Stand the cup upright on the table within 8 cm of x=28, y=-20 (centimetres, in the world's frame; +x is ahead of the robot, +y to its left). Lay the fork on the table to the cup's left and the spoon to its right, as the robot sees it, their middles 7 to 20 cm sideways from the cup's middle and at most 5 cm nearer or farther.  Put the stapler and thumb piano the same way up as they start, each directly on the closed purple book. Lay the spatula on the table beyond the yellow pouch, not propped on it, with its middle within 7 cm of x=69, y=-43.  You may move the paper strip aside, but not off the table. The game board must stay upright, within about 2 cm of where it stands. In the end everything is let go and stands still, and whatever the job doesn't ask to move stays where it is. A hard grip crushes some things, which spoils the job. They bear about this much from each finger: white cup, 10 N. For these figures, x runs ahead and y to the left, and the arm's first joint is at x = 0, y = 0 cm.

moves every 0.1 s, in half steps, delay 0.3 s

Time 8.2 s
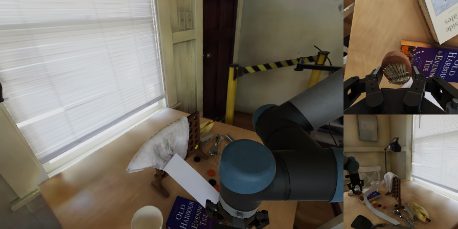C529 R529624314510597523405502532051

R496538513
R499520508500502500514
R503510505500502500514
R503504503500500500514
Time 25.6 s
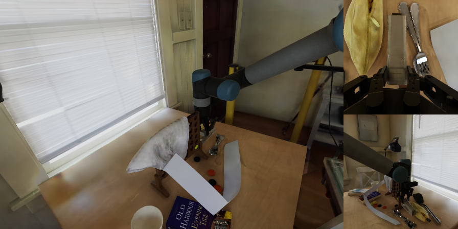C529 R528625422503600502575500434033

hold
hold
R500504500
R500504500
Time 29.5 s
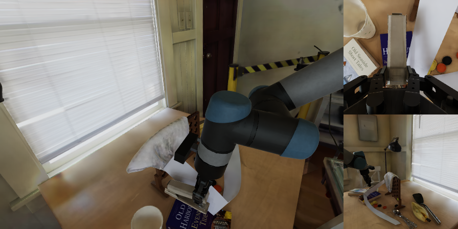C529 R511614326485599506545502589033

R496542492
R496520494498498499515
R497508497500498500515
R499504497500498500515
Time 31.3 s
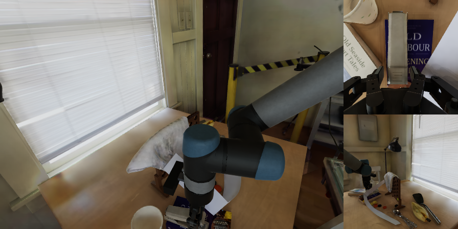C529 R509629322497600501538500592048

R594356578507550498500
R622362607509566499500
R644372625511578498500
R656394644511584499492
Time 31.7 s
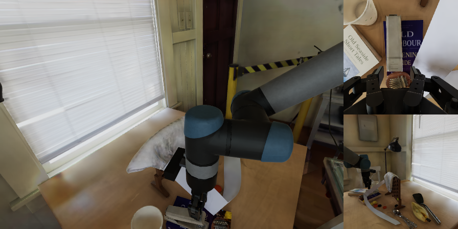C529 R512617324498600502543499590048

R660412657511586499492
R657446673510586501492
R651474684508584503490
R642504693507580504495
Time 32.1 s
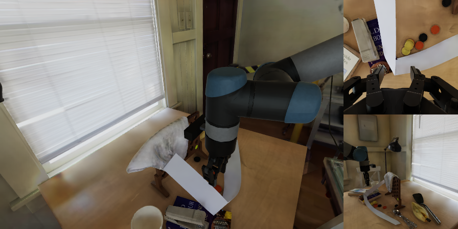C529 R527602338500600507568495573048

R635524700506578506500
R614546707508580507500
R595560714510582508500
R554576717514586509500
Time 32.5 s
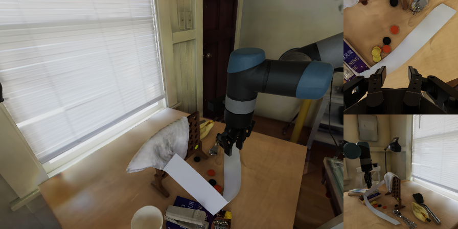C529 R545598360502600510589494545040

R518590715516590508500
R470600701519588506500
R433604686520586505500
R414596655520574503500
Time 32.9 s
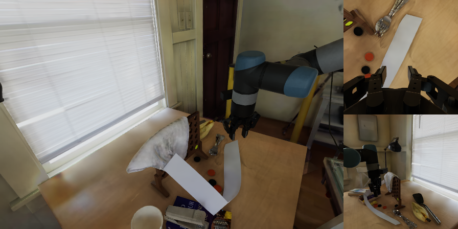C529 R556604385503599513599496513039

R408586629518564502500
R428562590512544502500
R449540557508528501500
R470520532504516501500
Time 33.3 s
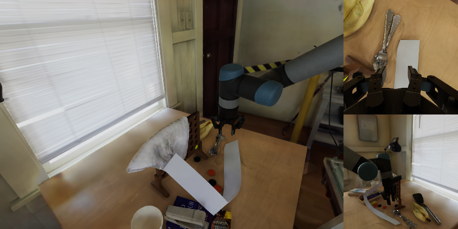C529 R550616407506598519597498477039

R484508516504508501500
R492502510
R496500507
R496498505
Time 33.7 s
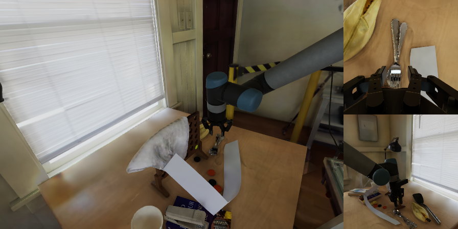C529 R544623415509597522593499463039

hold
hold
hold
hold
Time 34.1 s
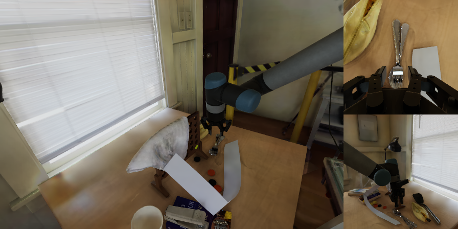C529 R543623416509597522592500462039

hold
R503530499498498499500
R504558501498496499500
R503594503
R505622504498494499500
R506618502
R506604502
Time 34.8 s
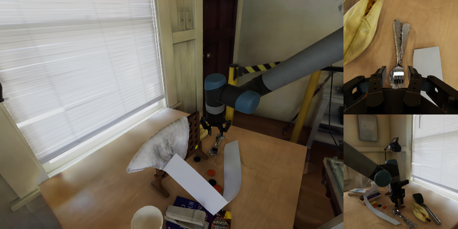C529 R542625416509597523593500463039

R504574499
R504548499
R505528497500500500461
R505514497500500500461
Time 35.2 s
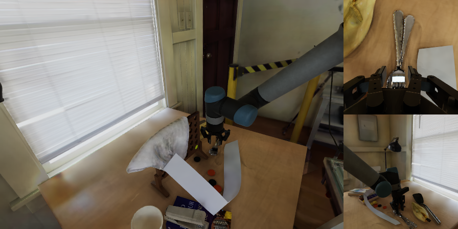C529 R542638417508597523594500465039

R505508497500500500461
R505504497
R504500499500500500469
R503496499498500499475
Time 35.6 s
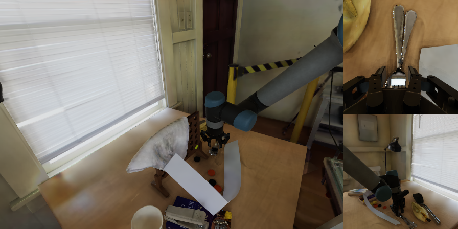C529 R543642417508597523594500465035

R502472501500500500475
R500450500500500500475
R500420500
R497398501
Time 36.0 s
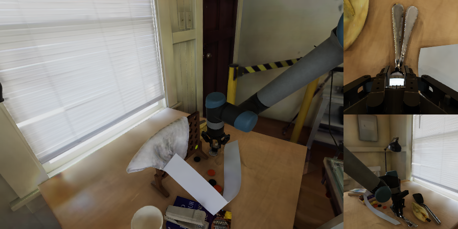C529 R543643416508597523594500465025

R497410503
R494430504
R494454504
R494470504
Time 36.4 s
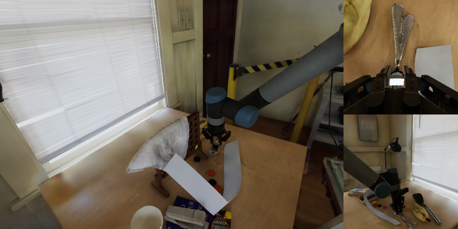C529 R544636416509597522594500465025

R494478504
R494482504
R496486505
R497490503
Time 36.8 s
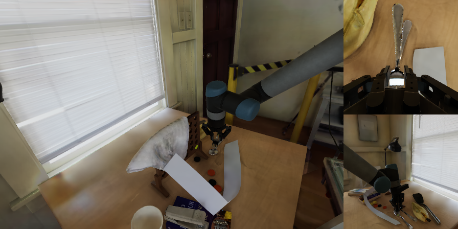C529 R544631416509597522594499465025

R497494501
hold
hold
hold
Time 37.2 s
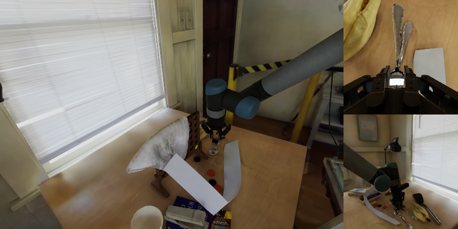C529 R543629416508597523594500465025

R501504498
R501504498
R501504498
R501504498
R501504498
R503504499
R503504499
R503504499
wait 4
R515500475498508499490
R527498450498516499490
R552496402497532501490
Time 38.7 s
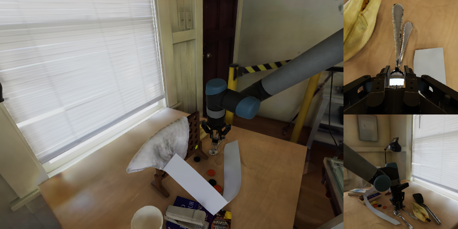C529 R543629416508597523594500465025

R573494360499544502490
R585494324499554502490
R591494300499560502490
R591498286500564500490
R587500278500564500490
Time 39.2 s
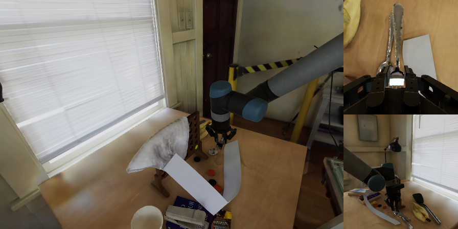C529 R549629406511597520589500455025

R585502273503564499490
R583504273503564499490
R576508287503558499490
R571510302503554499490
